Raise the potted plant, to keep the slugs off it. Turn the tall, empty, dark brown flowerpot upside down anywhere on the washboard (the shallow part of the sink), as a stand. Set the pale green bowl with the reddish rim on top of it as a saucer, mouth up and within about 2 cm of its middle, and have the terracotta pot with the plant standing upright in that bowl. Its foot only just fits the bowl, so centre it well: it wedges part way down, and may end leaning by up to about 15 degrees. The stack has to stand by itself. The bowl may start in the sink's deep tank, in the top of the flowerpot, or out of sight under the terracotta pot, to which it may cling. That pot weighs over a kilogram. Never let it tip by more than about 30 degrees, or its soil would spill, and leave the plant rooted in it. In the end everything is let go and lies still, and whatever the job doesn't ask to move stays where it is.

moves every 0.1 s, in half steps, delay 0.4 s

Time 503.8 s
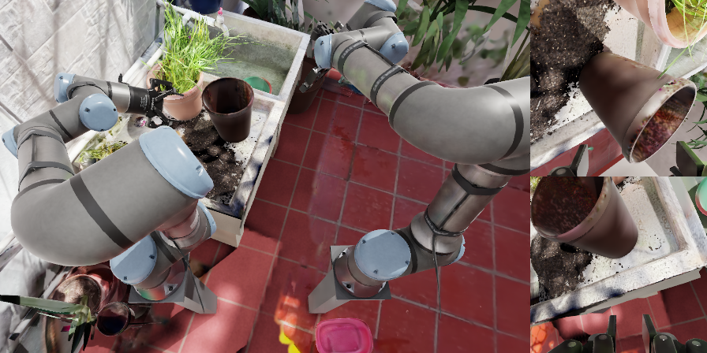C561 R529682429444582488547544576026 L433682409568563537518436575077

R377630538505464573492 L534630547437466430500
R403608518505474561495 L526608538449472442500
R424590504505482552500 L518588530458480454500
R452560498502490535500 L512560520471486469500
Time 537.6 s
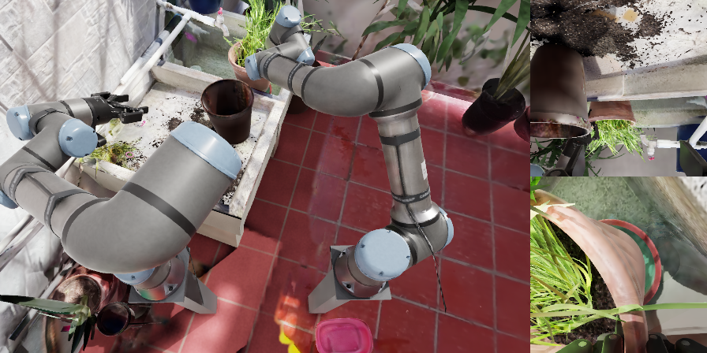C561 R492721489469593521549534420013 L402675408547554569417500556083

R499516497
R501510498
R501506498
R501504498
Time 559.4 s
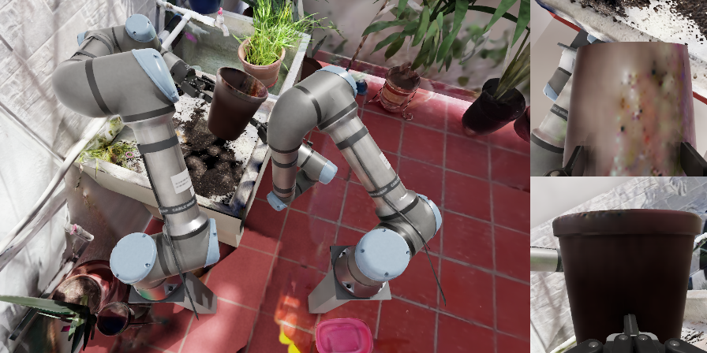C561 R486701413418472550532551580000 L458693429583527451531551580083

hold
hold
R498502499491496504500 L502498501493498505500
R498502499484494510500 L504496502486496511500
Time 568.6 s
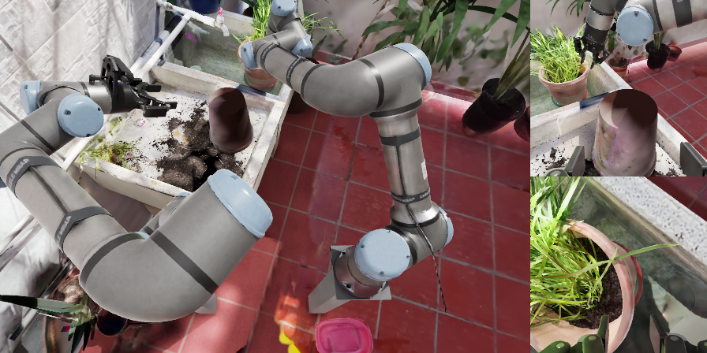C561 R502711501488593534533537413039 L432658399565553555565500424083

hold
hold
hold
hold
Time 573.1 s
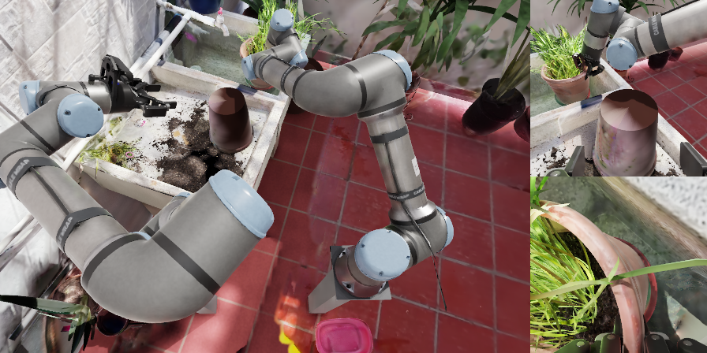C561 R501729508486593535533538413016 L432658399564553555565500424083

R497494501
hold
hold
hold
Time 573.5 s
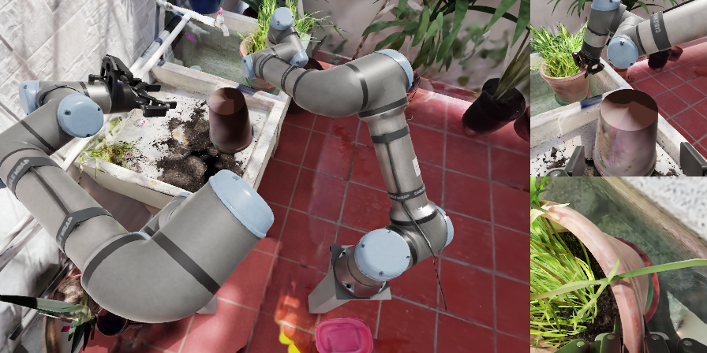C561 R501727508486592536533539414016 L432658399564553555565500424083

R500504500
R501490498
R503474499
R504442497
R504410497
R507372495 L510504516500508509495
R508344493 L518506534498516517495
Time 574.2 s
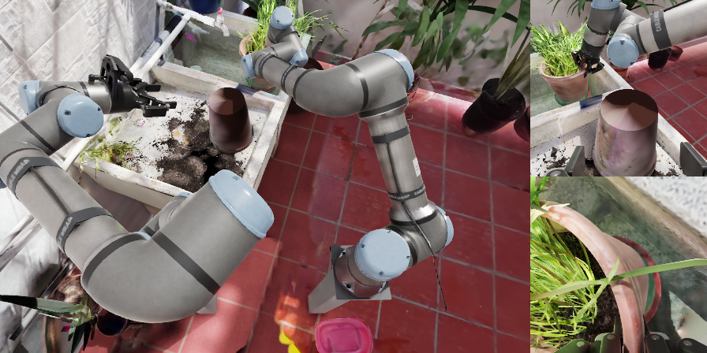C561 R501726508486592536533539414016 L432658399564553555565500424083

R514322487 L539512572494536533484
R521308481500498500490 L557514608492552550484
R547314461500488500490 L578520646491570565474
R569324444500480500490 L592524675489582578476
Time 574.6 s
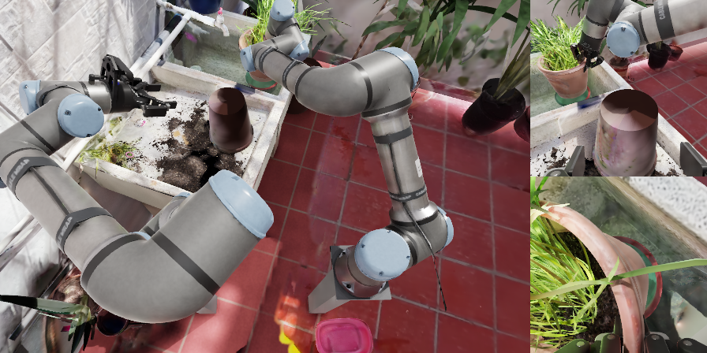C561 R501719508486592536533539414016 L432658399564553555565500424083

R600360419500468500490 L602528696496586586476
R625392398498458499490 L609530709503588591479
R641424383498452499490 L612534715514584590483
R650444375498446499490 L613538718520580589487
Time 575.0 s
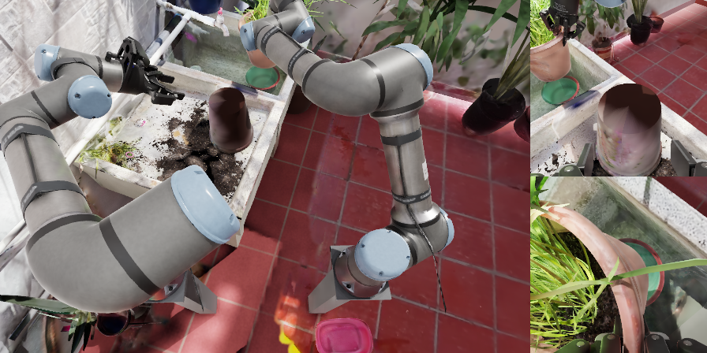C561 R503695505485592536534539415016 L438660410563567540548507412068

R654454370498444499490 L610558714523570577489
R658462368499444497490 L609574709523560568491
R659464366499444497490 L602600699520548553495
R659466366499444497490 L598620690518538543500
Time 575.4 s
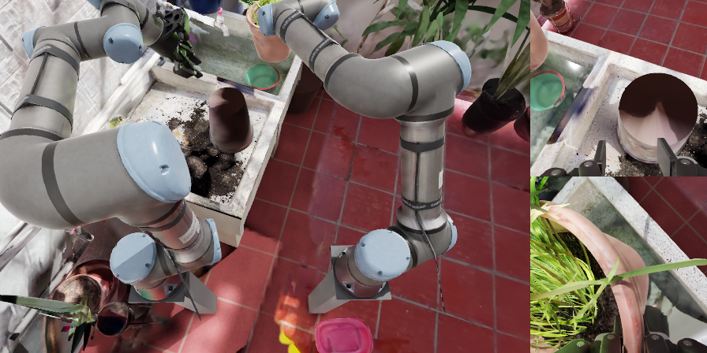C561 R516680495480592533548538421016 L449663434545587520509518402047

R656466367498444499490 L590638679516528531500
R653468369498446499490 L585652672513520523500
R637472382500450500490 L579666662510514516500
R625474393500456500490 L576676654507512513500
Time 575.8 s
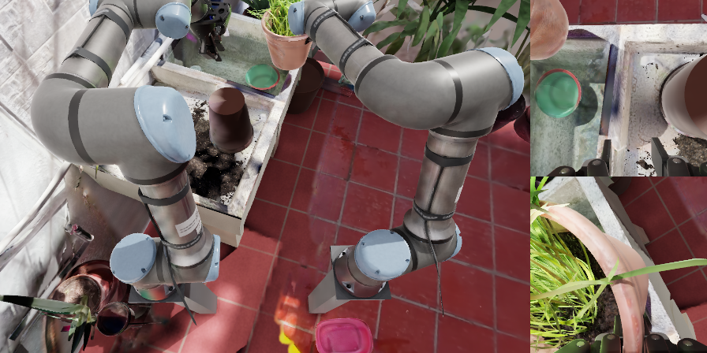C561 R533675481474593528563538432016 L460670456524595519479524405038

R598480415500464500490 L566690638506508510500
R577484434500472500490 L560702623505506507500
R551490454498482499490 L550714604504504506500
R531496471497490501490 L543724587
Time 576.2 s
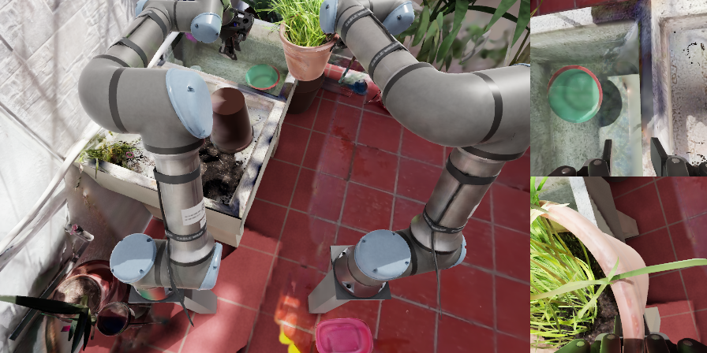C561 R553671464469593520579537450016 L472689480514596523465526410037

R517500484 L533716571
R509502491 L528706559
R505502496 L521670547
R502502496 L517638536
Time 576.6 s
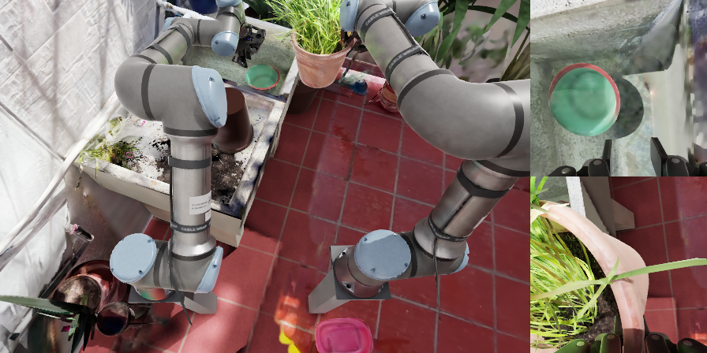C561 R563668456467593516584537461016 L479712495512596524462527412037

L512592524
L508556515
L504532509
L503516504
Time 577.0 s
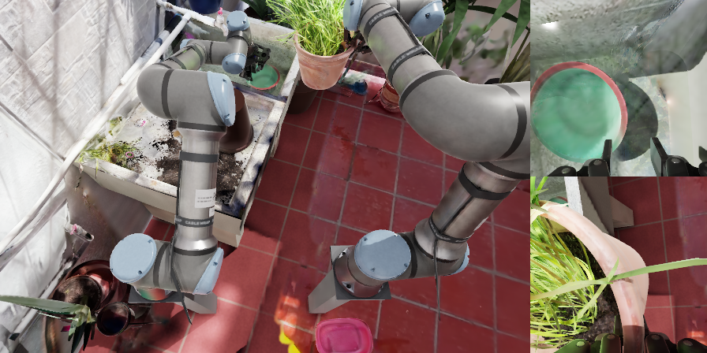C561 R565668454467593515585537462016 L483736503511596524461527412037

L501508503
L500504500
hold
hold
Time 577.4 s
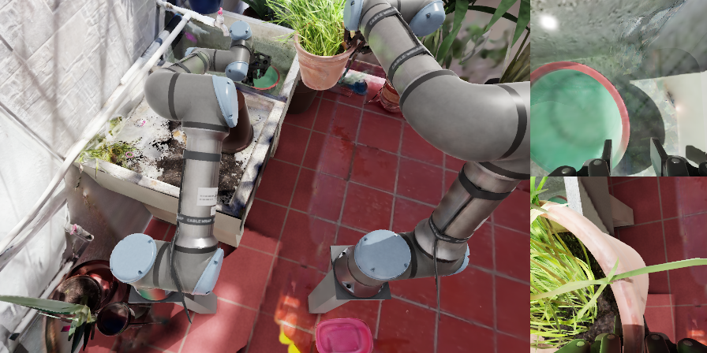C561 R565668454466593515585537461016 L484745505511596524461527412037

hold
hold
L502512505
L503526511
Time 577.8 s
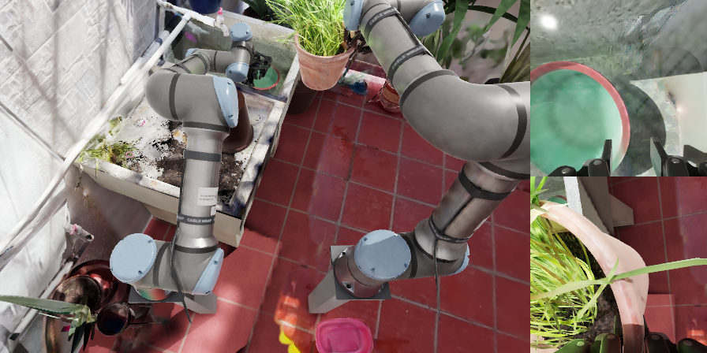C561 R565668454466593515585537461016 L484746505511596524461527412037

L506552519
L508576529
L510582530
L509582527
L509570522
L507558517
L505540512
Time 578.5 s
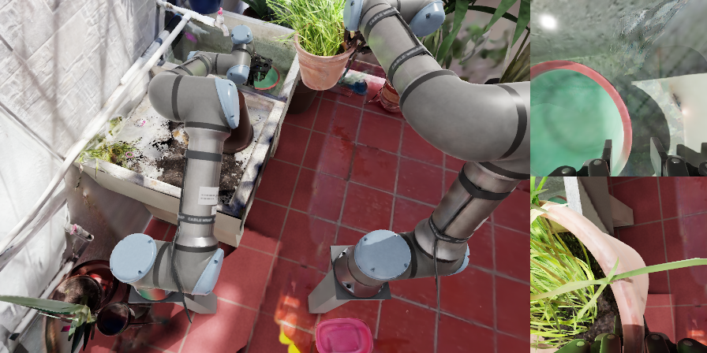C561 R565668454466593515585537461016 L484750506511596524461527412037

L503526508
L502514505501500498463
L501508503501500498463
L501502503501500498463
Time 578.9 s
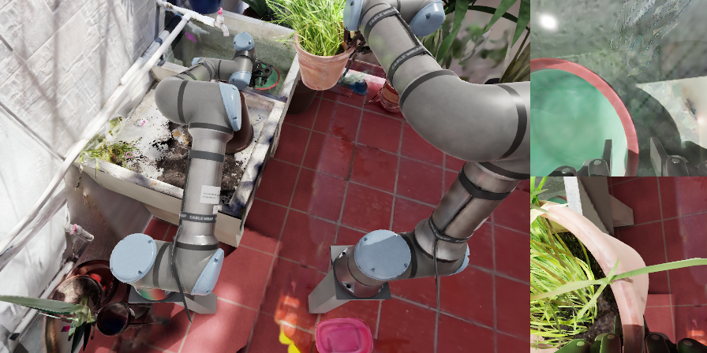C561 R565668454466593515585537461016 L485760510511596524461527412037

hold
L499498502500500500475
L498498499500500500486
L499500497499500502486
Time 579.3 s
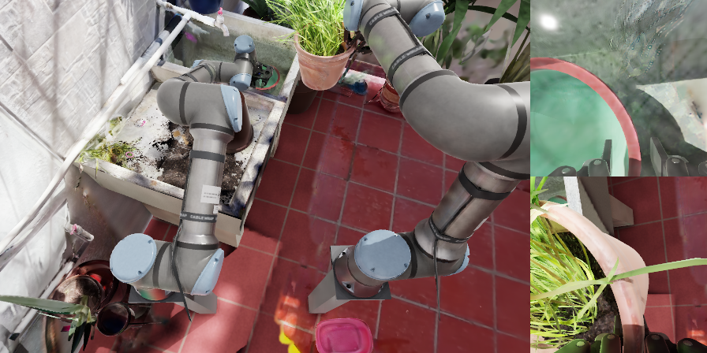C561 R565668454466593515585537461016 L486762510511596525461527412031

L499500497499500502486
hold
hold
hold
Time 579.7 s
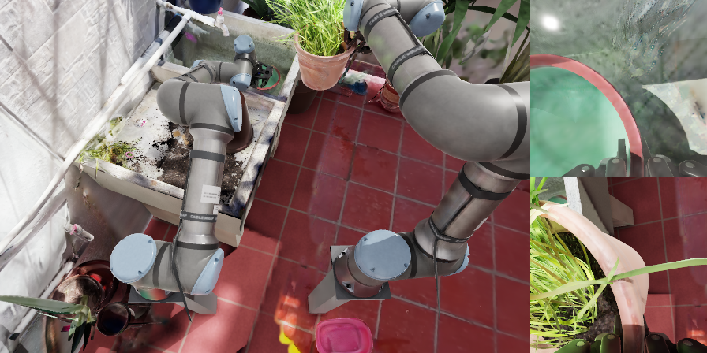C561 R565668454466593515585537461016 L486762511511596525461528412014

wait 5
L501484498
L501468498
L499434493
L497404487
L487374460504500497490
L478354433
L471340413509500496490
L466330404512502495490
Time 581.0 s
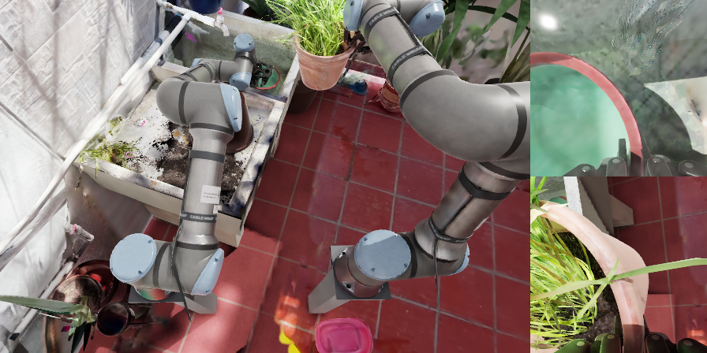C561 R565668454466593515585537461016 L485760510511596524461527412013

L473316421517502493490
L479306440520502492490
L476314429520502492490
L470328415518504491490
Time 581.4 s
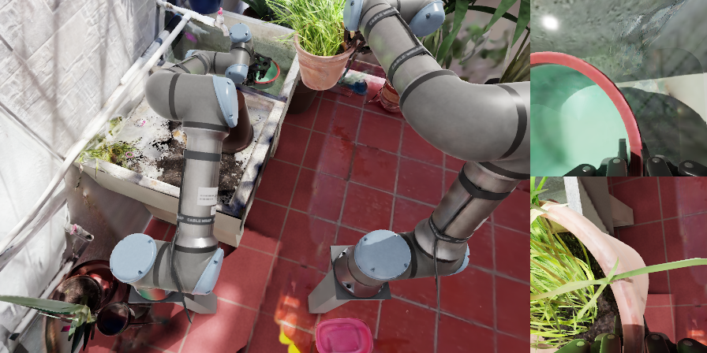C561 R565668454466593515585537461016 L483744503512596525461528412013

L458364380514504494490
L448396352509504496490
L445410335505504498490
L443412327
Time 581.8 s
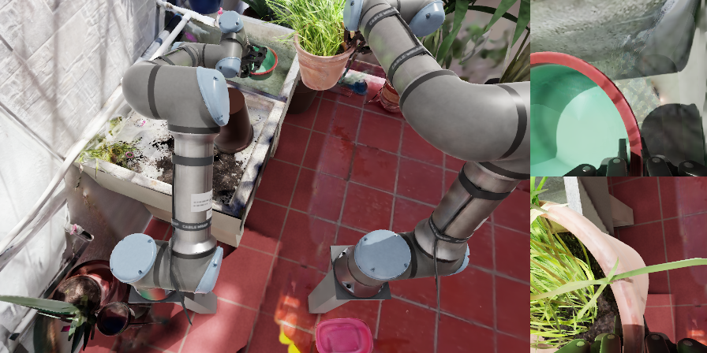C561 R565668454466593515585537461016 L480725496514594531462534414013

L452392336503504499490
L461372349503506499490
L468352360503506499490
L475340370502506501490
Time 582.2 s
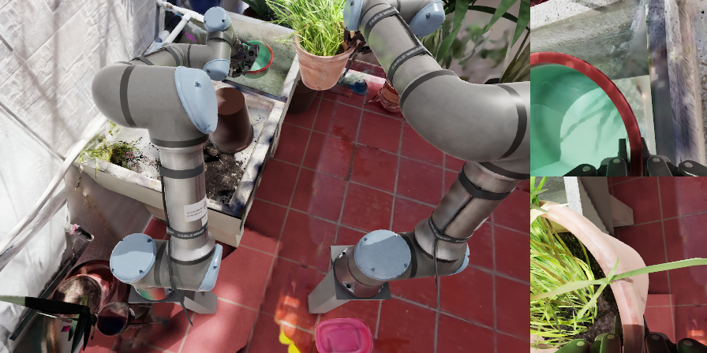C561 R565668454466593515585537461016 L475710481517592535461539416013

L475342366502506501490
L474348358500506500490
L469374342
L464398329500506500490
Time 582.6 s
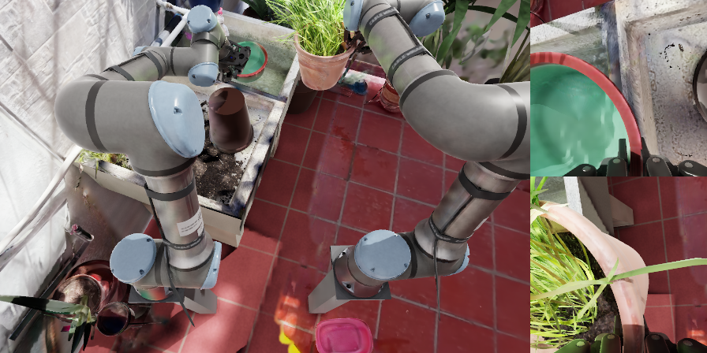C561 R565668454466593515585537461016 L470697462518592535460540417013

L461436318
L456466313
L460492329
L463510348
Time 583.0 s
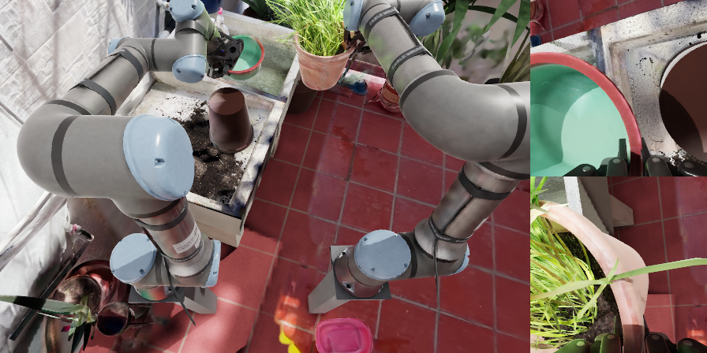C561 R565668454466593515585537461016 L466677443519592535458540419013

L473524387502502501490
L482532421
L489526452
L496518473
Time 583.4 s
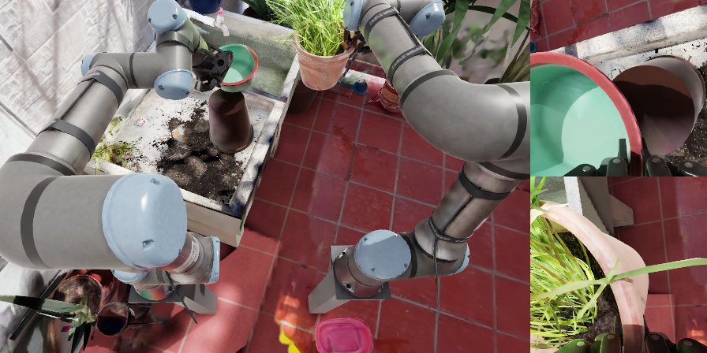C561 R565668454466593515585537461016 L461671422519592535456540419013

L497508487
L499502493
hold
hold
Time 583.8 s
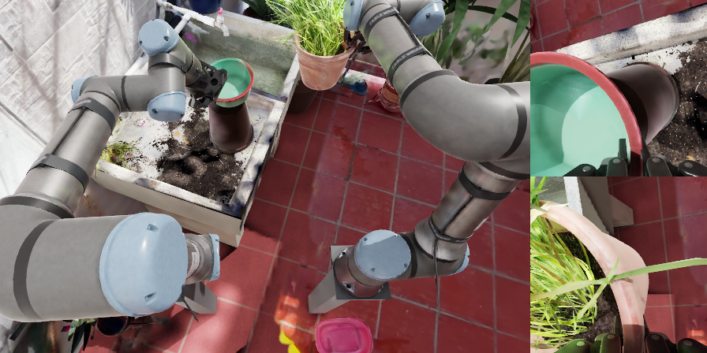C561 R565668454466593515585537461016 L458674411519592535456540419013

hold
hold
hold
hold
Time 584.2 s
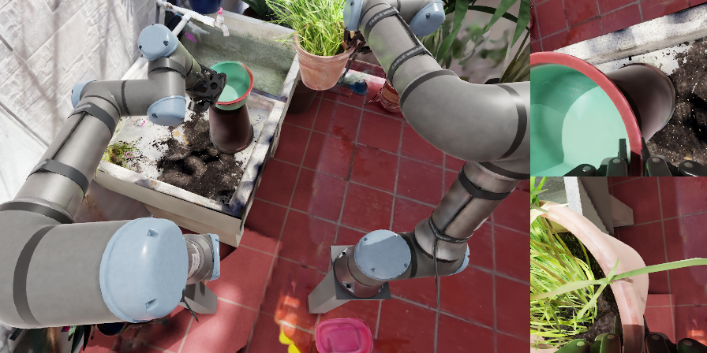C561 R565668454466593515585537461016 L458675409519592535456540420013

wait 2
L499504502497500501490
L497504501
L497506501495500502490
L497506501494500504490
L498506499492500503490
L498506499491500504490
L498506499491500504490
L496506498491500504490
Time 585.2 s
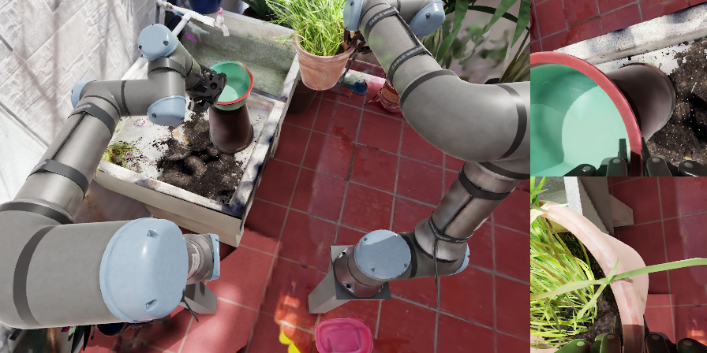C561 R565668454466593515585537461016 L458675409519592534456539419013

L496508498491500504490
L496508500490500506490
L497506501491500504490
L497506501491500504490
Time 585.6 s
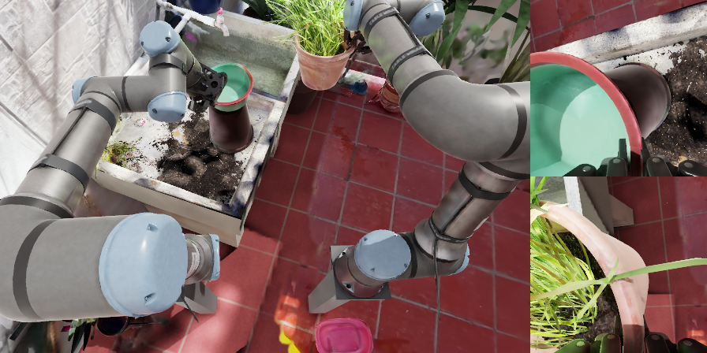C561 R565668454466593515585537461016 L457676409518593531455536418013

L498506499491500504490
L498506499493500505490
L498508499494500504490
L498508499
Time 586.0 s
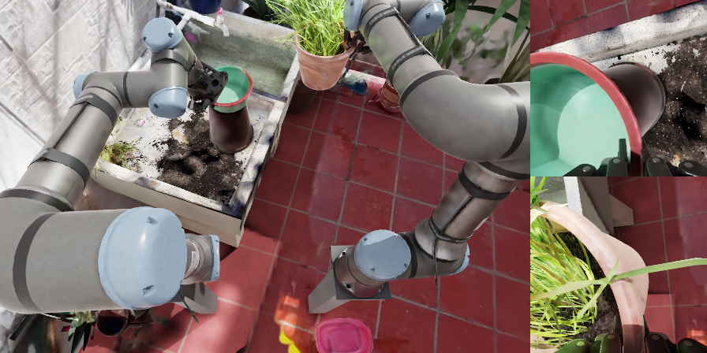C561 R565668454466593515585537461016 L457677409516595528454532417013

L500508500
L500508500
L500508500
L500500500
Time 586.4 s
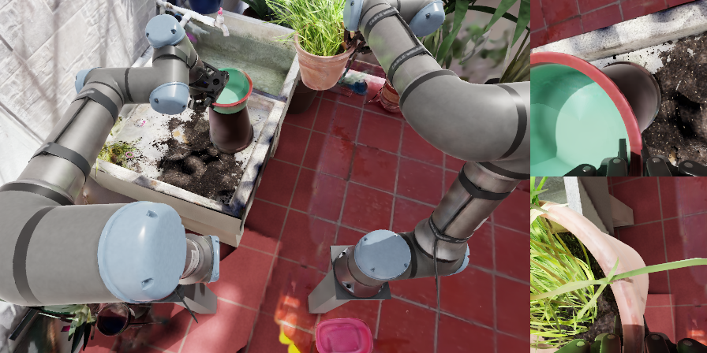C561 R565668454466593515585537461016 L457677409514596525454529416013

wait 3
L500500500500500500522
L500500500500500500522
L500500500500500500522
L500500500500500500522
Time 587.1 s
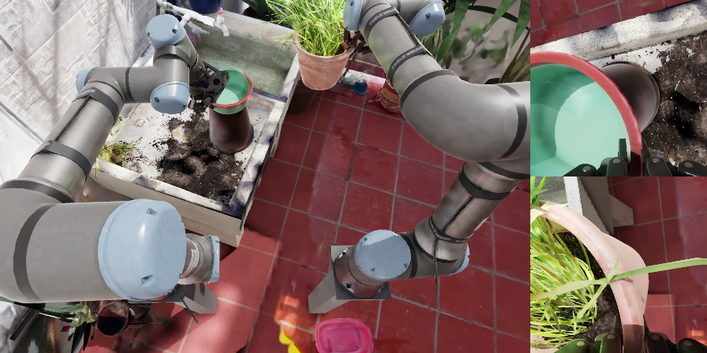C561 R565668454466593515585537461016 L456678409514596524453528416013

R493490496 L500498500500500500515
R486482493
R470464484 L496474494
R456448477 L493452487
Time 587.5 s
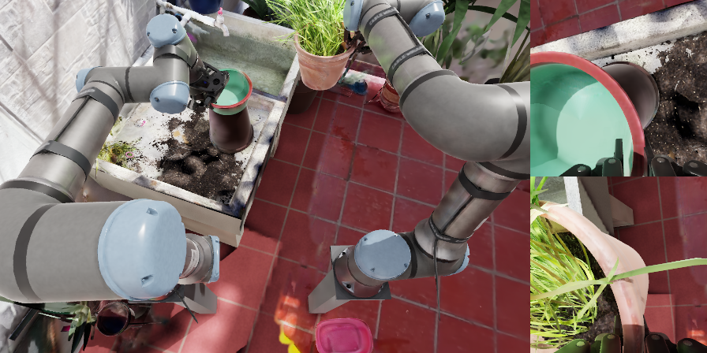C561 R565668454466593515585537461016 L456678409514596524453528416026

R437426470 L482422477498492490500
R423408462 L473398470498482481500
R407390454503498499490 L465406468495466461506
R396378449 L458422467493452447506
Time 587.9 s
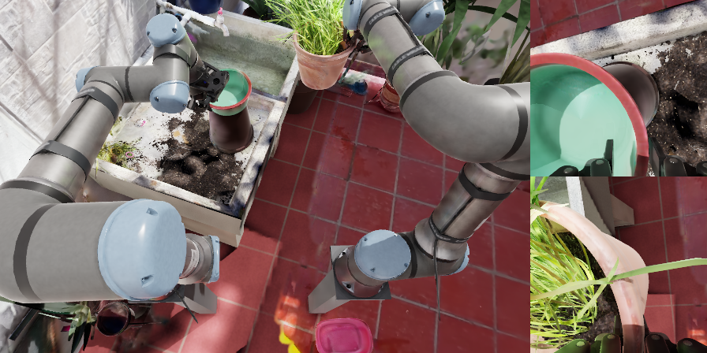C561 R564667453466593515585537461016 L456677409514596524453528416034

R383374442 L453440469491442435510
R375374436 L452454471490434427510
R367382431 L451462473490432423510
R359390428 L450464474488430422508
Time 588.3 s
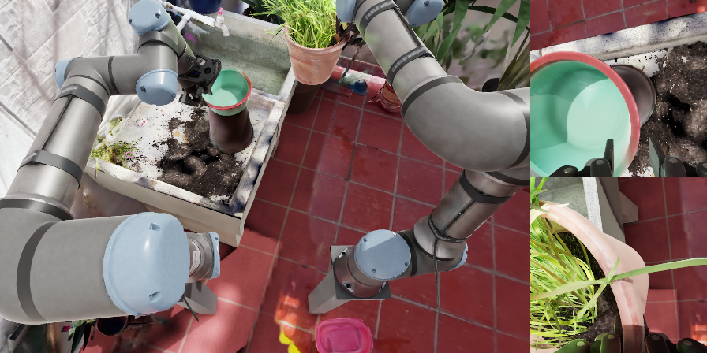C561 R555656449466593515585537462016 L454667406519595524461530413034

R350404425 L449466476489430420509
R343418421 L447466477489428420508
R337438419 L447466477489428420509
R332456416 L446466479488428422508
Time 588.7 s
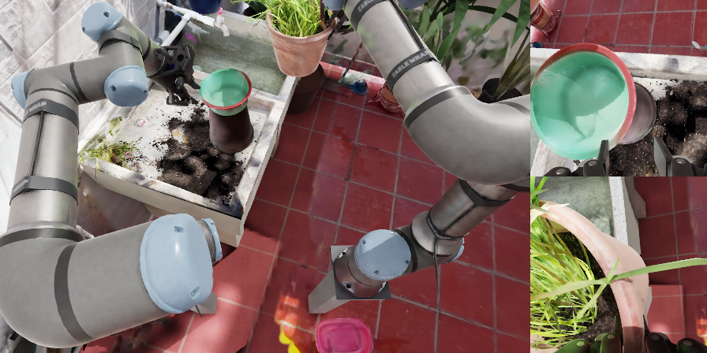C561 R540642442467593515585537462016 L448661402539588528494532406044

R330474415 L449468481490434427508
R328488414 L453470482492440433507
R337500419 L463476485492452446506
R346508423 L470482489495462457500
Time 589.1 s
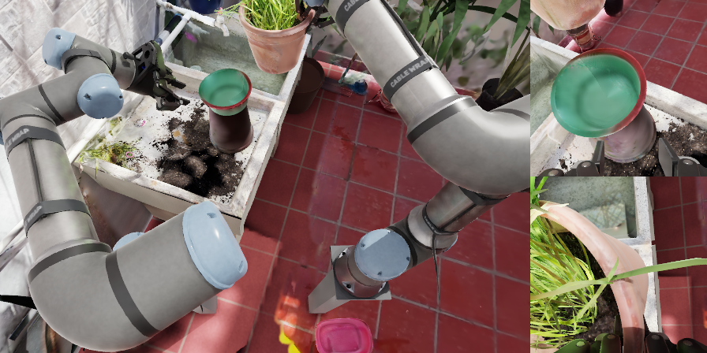C561 R522632433467593515585537463016 L442657399556574538531523408051

R369518435 L480488492497474471500
R389528445 L488494496498484483500
R421534462 L494498499498490490500
R447538473 L496500498500496496500
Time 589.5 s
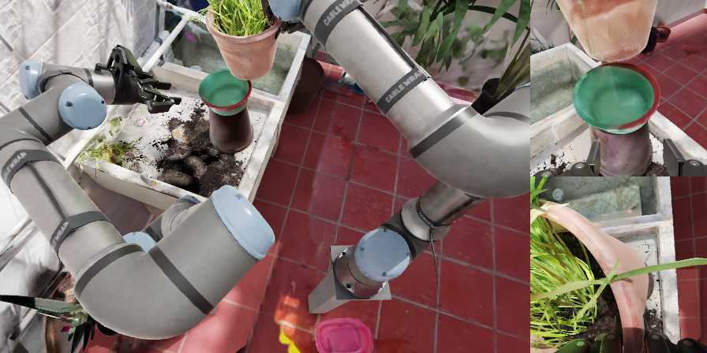C561 R501629424467593515585537463016 L436653397564559550558507419058

R470530484 L498500499
R484522492
R493512496
R496506498
